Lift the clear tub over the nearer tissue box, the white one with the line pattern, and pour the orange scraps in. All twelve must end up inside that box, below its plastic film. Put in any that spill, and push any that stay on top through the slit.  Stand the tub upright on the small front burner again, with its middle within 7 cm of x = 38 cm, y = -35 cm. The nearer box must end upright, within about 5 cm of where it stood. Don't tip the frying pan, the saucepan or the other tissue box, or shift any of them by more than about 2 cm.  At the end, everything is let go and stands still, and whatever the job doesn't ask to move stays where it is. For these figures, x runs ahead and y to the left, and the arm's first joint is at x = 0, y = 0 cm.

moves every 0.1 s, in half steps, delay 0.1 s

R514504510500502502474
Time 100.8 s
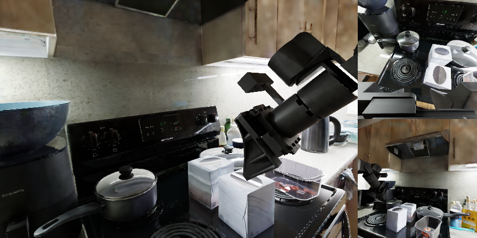C509 R536544337444565551568500574074

R529508520498504502474
R550516535499506504486
R567526544497508505508
R567538540496504503500
R566548536492502501500
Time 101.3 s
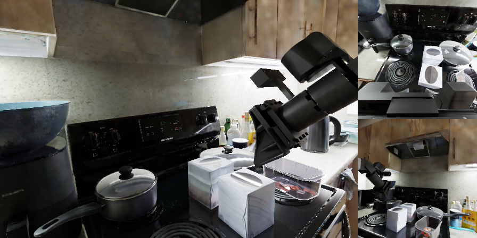C509 R544543345446562557573502568048

R562550533492498503500
R564548535493498505500
R542542522494496503500
R540540522494496503500
R543544528492496503500
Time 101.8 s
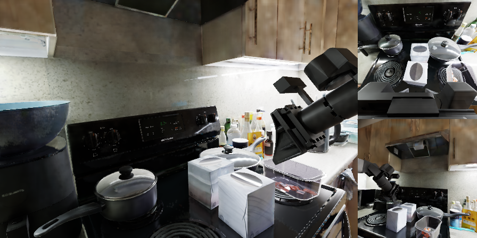C509 R558546354448560560578505562047

R558552538491500505500
R547558529488500502500
R542562526488498502500
R545560528488496504500
R558560538489500506500
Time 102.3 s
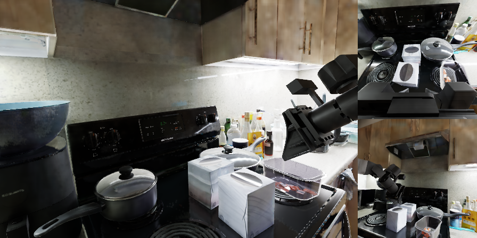C509 R568548361448558563580507559047

R549556529488500504500
R543554528489498506500
R543546532491498507500
R557546544491500509500
R548538535493502507500
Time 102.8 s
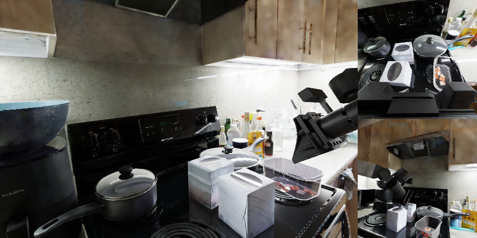C509 R578553368449558563582511556047

R546526539497500507500
R545520544501500506500
R559522554499502508500
R551526541499502506500
R548530539497502507500
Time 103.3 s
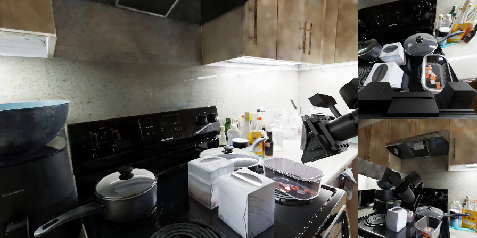C509 R592558377451558565585516550047

R549528541497500507500
R560530551497502509500
R552530539497504507500
R545532532495502507500
R534528527495500507500
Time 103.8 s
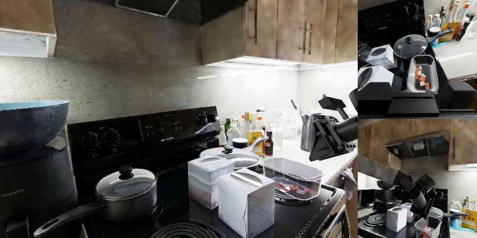C509 R603561385453557567587519545047

R535526531495500509500
R536530523495502507500
R531532516493502507500
R520530511493500507500
R516528512495500505500
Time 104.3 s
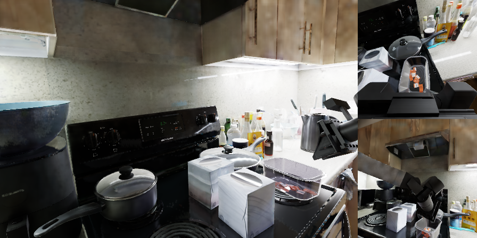C509 R610562391453555569588521543047

R516528510495500505500
R516528510495500505500
R518528511495500505500
R520528511495500505500
R515528508495500505500
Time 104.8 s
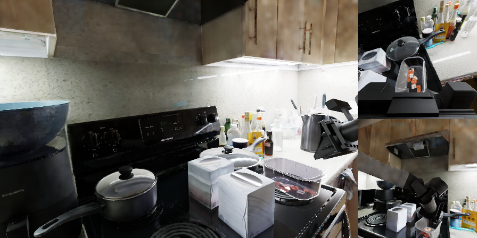C509 R612563393453555569588522542047

R511526504493498505500
R504526501493498505500
R504526499493498505500
R501528494493498505500
R501530494493498505500
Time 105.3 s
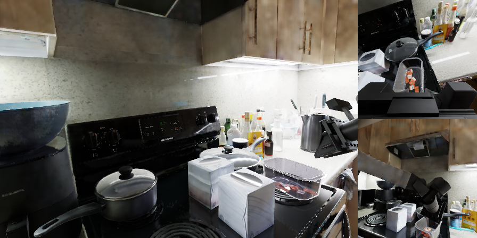C509 R614563395453554570588521542047

R501528494492498503500
R501522494492500503500
R499514494
R497506492
R497502494
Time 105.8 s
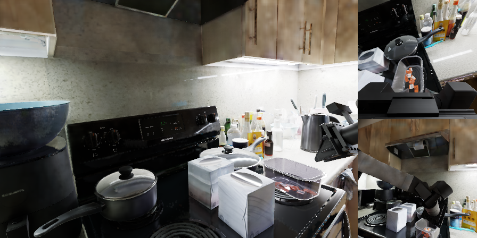C509 R614566394452555568588524542047

R497502494
R499502496
hold
hold
hold
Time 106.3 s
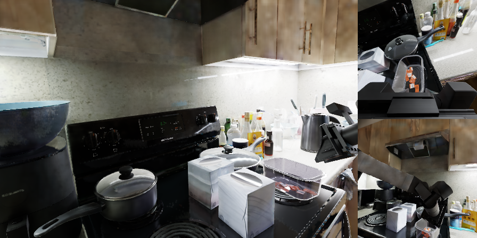C509 R614567394452556568587525542047

hold
R498506512
R496514527
R494528552502504500500
R491534572504506499500
R492522568506506497500
R490514566509506495500
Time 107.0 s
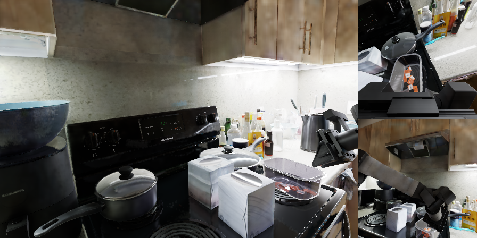C509 R614572397451557566587528540047

R491508562511506492500
R496500555513506492500
R496506551511506494500
R493510546509506495500
R492510544509506495500
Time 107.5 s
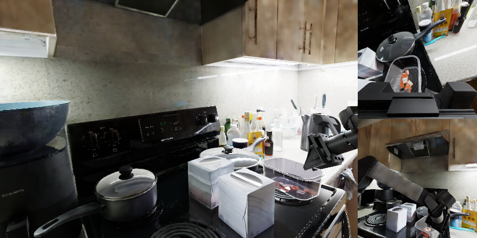C509 R611578403452557566587528539047

R492510542509504495500
R495502535509504495500
R497502533509504495500
R497502533509504495500
R493506533509504495500
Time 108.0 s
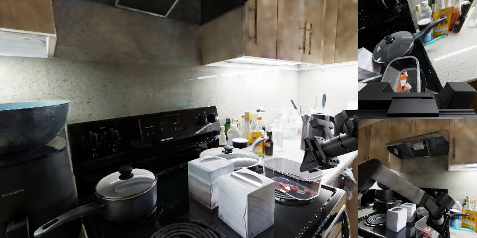C509 R610581406452557567588528539047

R491510532507504495500
R490508530505502495500
R494506525505502495500
R497500523505504495500
R499494522507504495500
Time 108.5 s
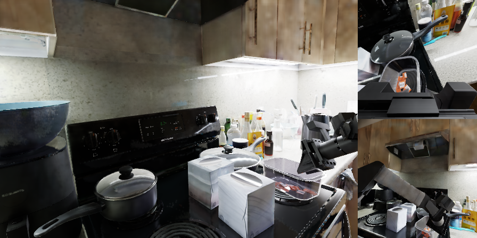C509 R609583407452557567588528539047

R499492522507504495500
R499492522507504495500
R499492520508502497500
R500494514506502497500
R502496510
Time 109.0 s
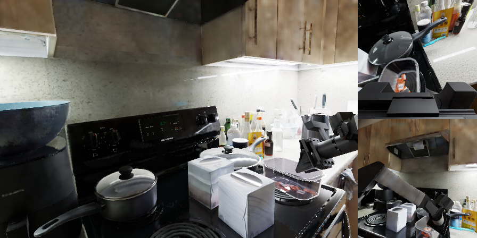C509 R608582409454556569589525539047

R503498506
hold
hold
hold
R497502496
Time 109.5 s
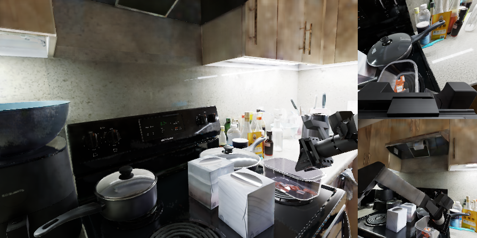C509 R609582411455555570589524538047

R497502496
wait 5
R500502498498498500460
R499502496498498500460
R500502498498500500465
R500502498498500500487
R500502498498500500495
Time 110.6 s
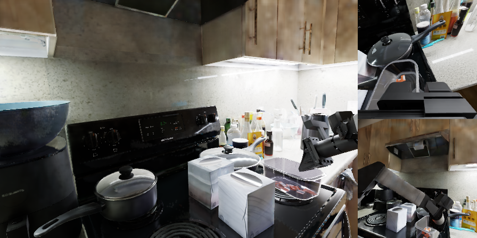C509 R609582411455555570589524539005

R500502498498500500495
R500502498498500500495
R499484496500498500495
R497466494500498498495
R486432488502490486495
R475400482506482475495
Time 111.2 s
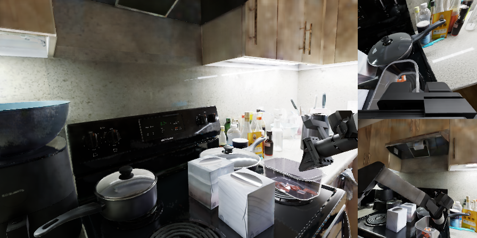C509 R609582410455556569589525538005

R462380477511474464495
R453366471516470457495
R452360467519468455495
R456362466523468452495
R460372466521468452495
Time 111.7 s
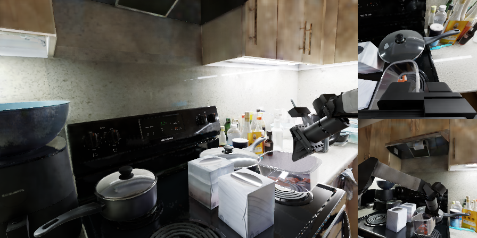C509 R600568408456565561584507554005

R462384465521470452495
R462390465519470451495
R462392463519470451495
R462388463521470450495
R464386463521470452495
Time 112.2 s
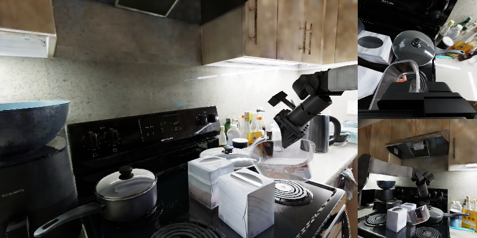C509 R589555404462573556569482570005

R466386461523470452495
R468386460523470452495
R468394462523470450495
R468398460521470450495
R468408462521472450495
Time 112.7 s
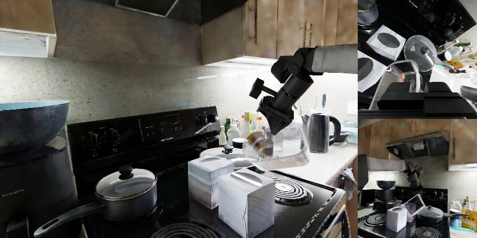C509 R577540400469578555544460581005

R468422464519472451495
R469444468515474449495
R467456471512474448495
R468472477512476448495
R473484480513478452495
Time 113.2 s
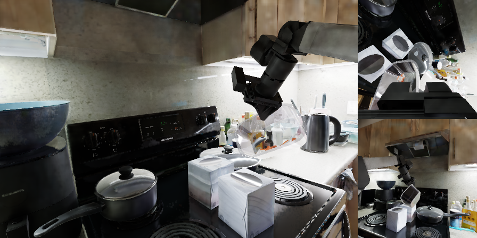C509 R564527394479579558513444582005

R487486484512484460495
R495490491511486466495
R499488492512490470495
R499486492512490474495
R499484492513492478495
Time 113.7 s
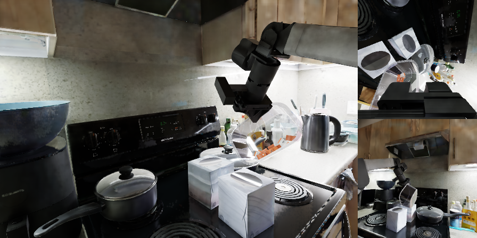C509 R557528391488581557491442581005

R497478494516492483495
R504466497517494489495
R504458499519496491495
R502450500521494493495
R500454498521494493495
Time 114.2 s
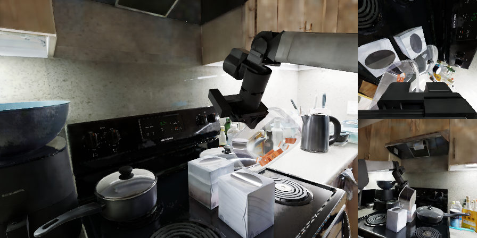C509 R555532389494583555481445581005

R500456498521494495495
R506454499520498499495
R510446502520500501495
R513442504521500503495
R512442502521500503495
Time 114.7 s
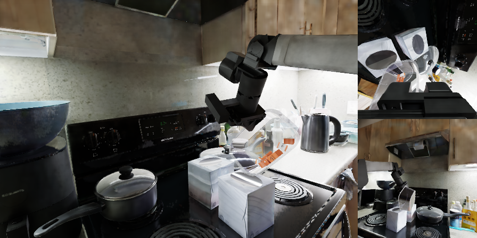C509 R553534389496583555476445580005

R510442502521500505495
R510448500519500505495
R508462501513500504495
R504484501
R501506504
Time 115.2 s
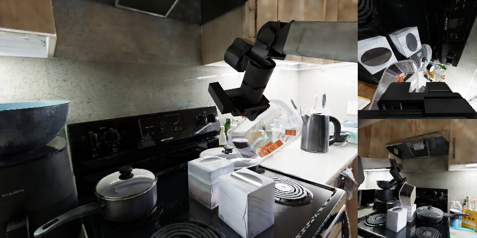C509 R555525389494577563478437574005

R498516502
R498516502
R498514502
R498510502
R496510501
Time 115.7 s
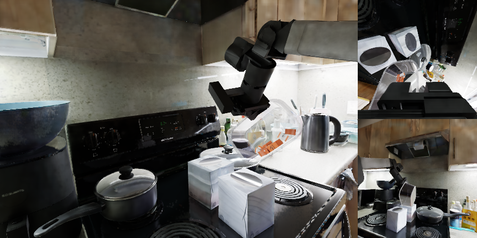C509 R555525389494577564477437574005

R496510501
R496510501
R498510502
R498510502
R493510497501500494495
R491510491504500489495
R490510487510500484495
R487498482518500483495
R489478481526500484495
R492460477530502485495
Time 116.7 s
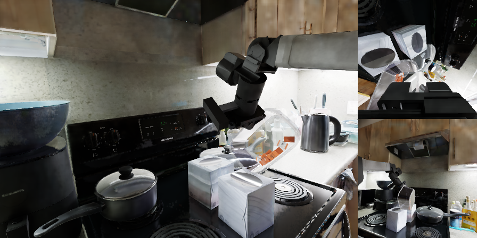C509 R552532388501577564470440574005

R490464477526502486495
R493468479526502486495
R493470481525502488495
R495472481523502488495
R493474481523502488495
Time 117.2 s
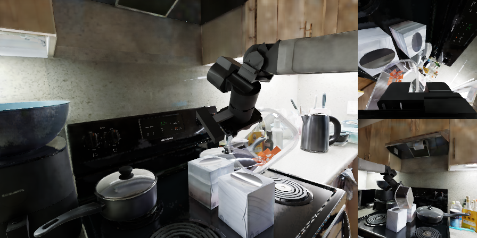C509 R549531384509568573462435566005

R491476479523502488495
R491478479521502491495
R491478481519502491495
R496478484515502494495
R498480486514500496495
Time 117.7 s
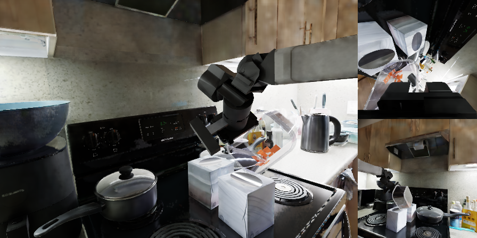C509 R546530381516559579455433559005

R498480488512500498495
R498480488510500498495
R498482486510500498495
R498482484510500498495
R498482484512500498495
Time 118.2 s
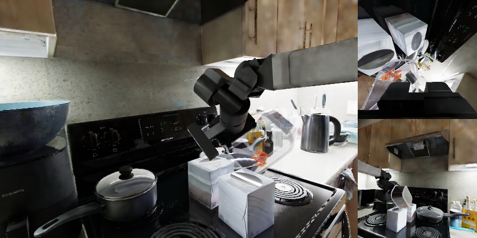C509 R545530380518555582453432556005

R498482484510500498495
R498482486510500498495
R498482486510500498495
R498482486510500498495
R498482484510500497495
